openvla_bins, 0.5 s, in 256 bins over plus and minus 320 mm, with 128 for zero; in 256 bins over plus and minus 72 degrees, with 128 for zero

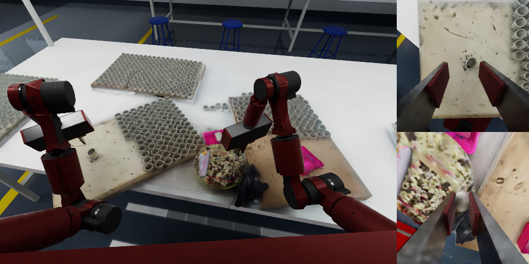R 152 68 703, -4 61 79, 90 -32 30, 17. L -432 40 665, -18 40 90, 84 -41 35, 41. Base. Head -3 48. Camera 673, 0 -67 -75

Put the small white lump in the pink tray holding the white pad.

99 110 161 137 137 149 8 128 128 128 128 128 128 114 128 128 128 128 128
